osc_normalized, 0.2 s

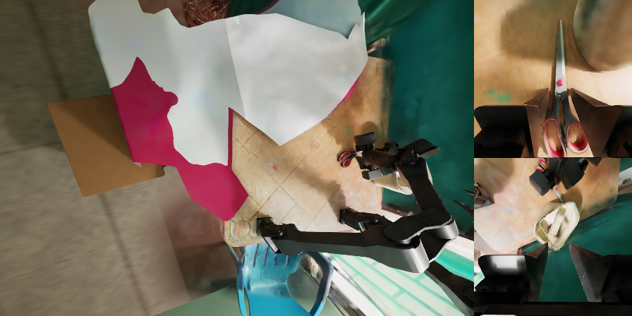R 154 -360 254, 33 -9 -94, 89 -29 34, 35. L 284 -229 14, 15 -38 -92, -94 -35 0, 35. Camera 298 445 515, -7 -25 -97, 2 -97 25

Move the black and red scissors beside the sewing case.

[0.000, 0.000, 0.000, 0.000, 0.000, 0.000, 0.15, 0.003, -0.001, 0.022, 0.000, 0.000, 0.000, 0.18]
